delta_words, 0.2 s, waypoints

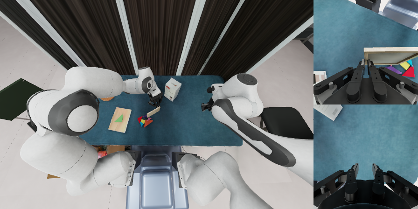R 346 634 243, 0 100 0, 100 0 3, 36. L 12 760 316, 28 85 -44, -85 1 -53, 7. Camera 879, 0 92 40, 100 0 0

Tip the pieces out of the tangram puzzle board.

R right 0 open 1 L right 11 up 2 near 5 tipaway 13 ccw 1 tipleft 9 close 7
